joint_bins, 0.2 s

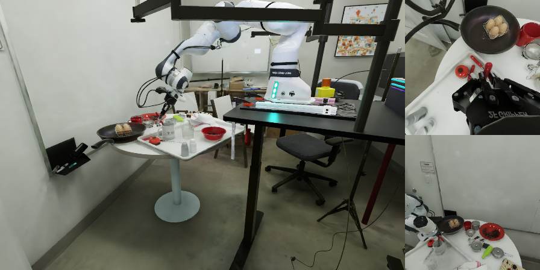R joints -19 74 37 -93 57 193 73, 681 116 145, 44 31 -84, 57 -82 -1, 16. Camera -173 1008 473, 49 -80 -35, -86 -52 -1

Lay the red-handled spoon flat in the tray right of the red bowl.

141 99 113 116 144 114 136 0
